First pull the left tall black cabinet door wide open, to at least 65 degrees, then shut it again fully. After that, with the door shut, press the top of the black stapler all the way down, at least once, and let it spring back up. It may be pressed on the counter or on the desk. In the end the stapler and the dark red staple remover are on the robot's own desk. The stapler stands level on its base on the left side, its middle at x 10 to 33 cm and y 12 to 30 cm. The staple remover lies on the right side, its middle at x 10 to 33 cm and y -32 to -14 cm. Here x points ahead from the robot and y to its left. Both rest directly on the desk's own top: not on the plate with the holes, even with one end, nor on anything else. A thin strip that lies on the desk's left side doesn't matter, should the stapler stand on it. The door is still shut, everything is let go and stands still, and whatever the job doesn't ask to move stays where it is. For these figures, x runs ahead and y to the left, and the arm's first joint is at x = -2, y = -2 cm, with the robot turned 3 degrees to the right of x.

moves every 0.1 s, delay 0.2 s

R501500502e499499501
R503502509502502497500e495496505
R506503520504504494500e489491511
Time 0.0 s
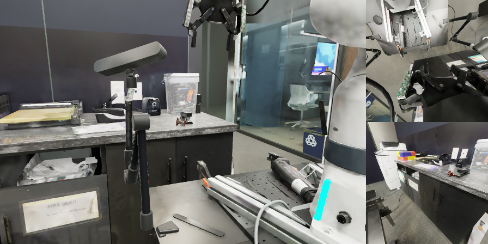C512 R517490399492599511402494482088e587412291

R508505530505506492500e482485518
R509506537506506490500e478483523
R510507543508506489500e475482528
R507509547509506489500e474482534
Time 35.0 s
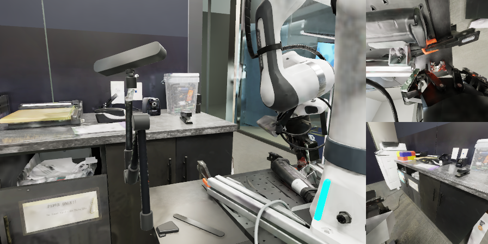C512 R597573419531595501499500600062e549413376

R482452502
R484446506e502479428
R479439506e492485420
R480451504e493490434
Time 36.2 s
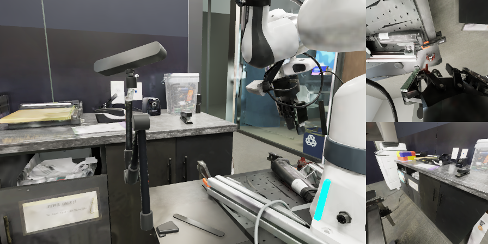C512 R587547422531595500500500600062e548402342

R489495516501495502500e507498503
R476489532502490505500e515496505
R464483546503485507500e522495508
R456477556504482509500e527495512
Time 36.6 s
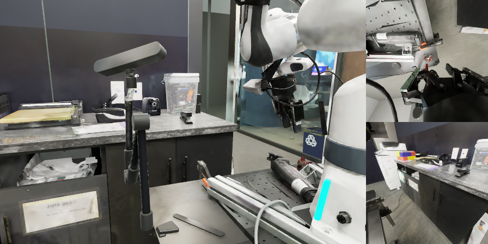C512 R584545427529596503494498600062e550401343

R450472562505479510500e531496517
R447468567505476510500e533498523
R446466570505475509500e534502530
R448466572506475508500e532506537
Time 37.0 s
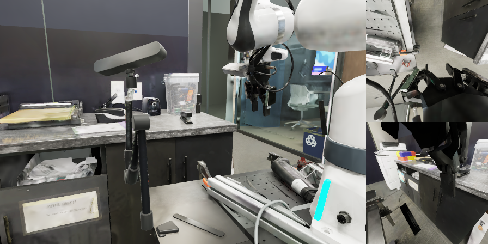C512 R565535451513598517465488593062e560400349

R452469572506474506500e527511543
R456475570506474504500e521516547
R461483570506474502500e514522551
R465494568506475499500e505527553
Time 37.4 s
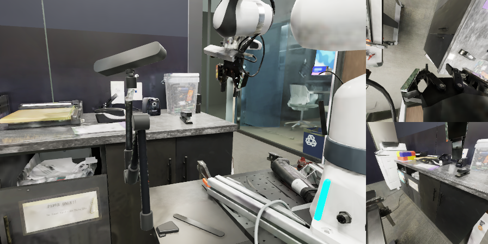C512 R543521482494596529435474571062e572403364

R468503564506476496500e497531551
R471510560506477493500e490534548
R473516555506478492500e483536544
R473521549506479490500e477537539
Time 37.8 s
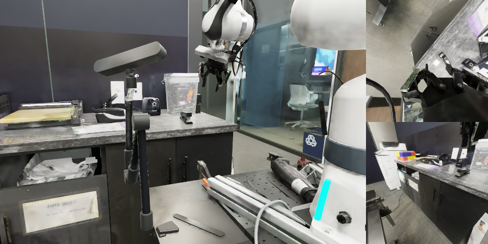C512 R528520509484593534413471539062e574414384

R474523542506479489500e474537532
R475523535506481488500e473535526
R477521529506483488500e474533520
R479518523505485489500e476529515
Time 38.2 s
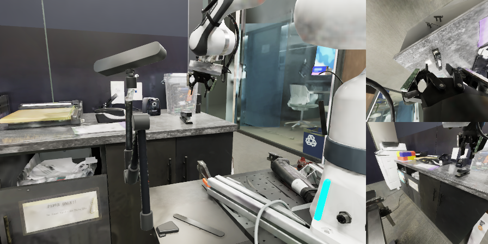C512 R517529528486592537402483506062e566429400

R483513518504488491500e480524511
R488508513503491493500e485517507
R493504507502495496500e491510503
R498501503e496504501
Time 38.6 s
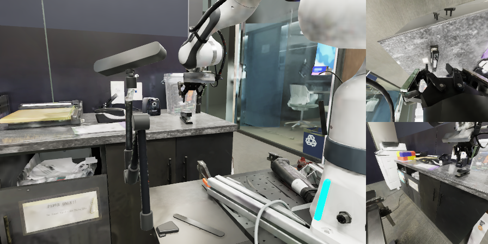C512 R508537536491591541401497485062e557440406

R501498501
R500498501
hold
hold
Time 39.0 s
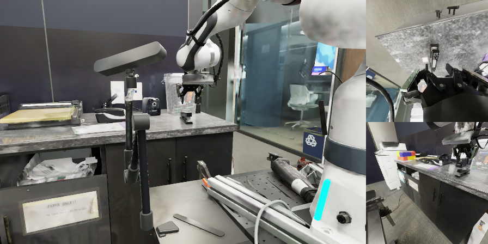C512 R507538537492590542402500482062e555442407

hold
hold
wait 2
R498507507499500500460
R496514515499499500460
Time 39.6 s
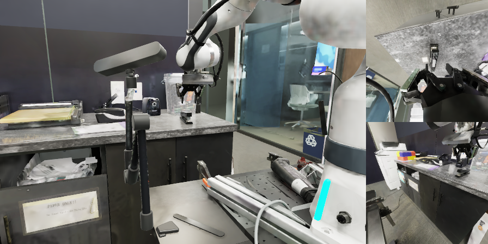C512 R507538537492590542402500482062e555443407

R495520518500499500460
R496520515501499500460
R498509507500499500460
R499507504500500500469
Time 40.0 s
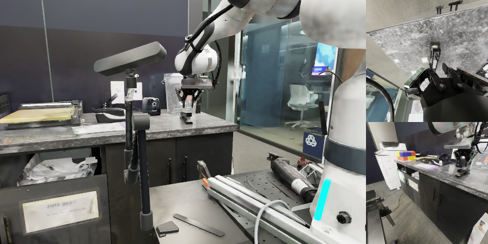C512 R506544542492591541402500481035e554451410

R500510501500500500478
R499511501500500500488
R500509502
R501508501
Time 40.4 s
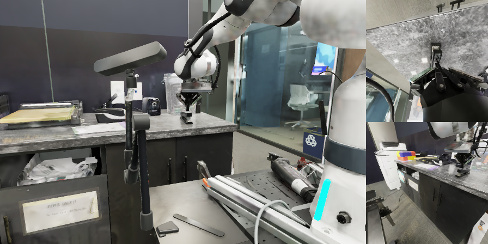C512 R505548543491591541402500480001e553455411

R501510500
R501512500
R501513500
R501510500
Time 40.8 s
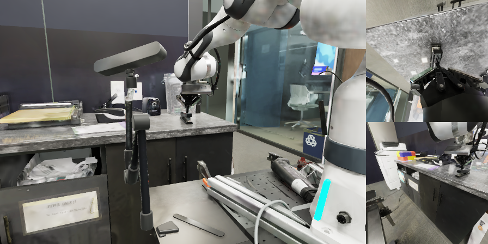C512 R505550544491591541402500480000e553456412

R500510499
R501511499
R501512499
R501512499
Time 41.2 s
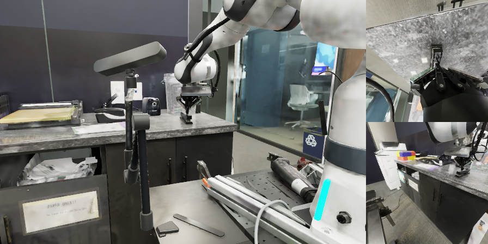C512 R505551544491591542402500480000e553458412

R501511498
R501511498
R501511498
R501511498
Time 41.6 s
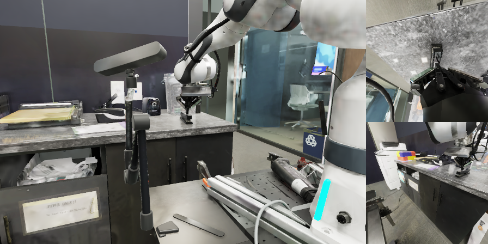C512 R505551544491590542402500480000e553457412

R501511497
R501511497
R501511497
R501511497
R501511497
R501511497
R501511497
R501511497
R501500497
R501490497
R503478489499500500540
R505471481499500500540
R504482485500500501540
R502496494500500501540
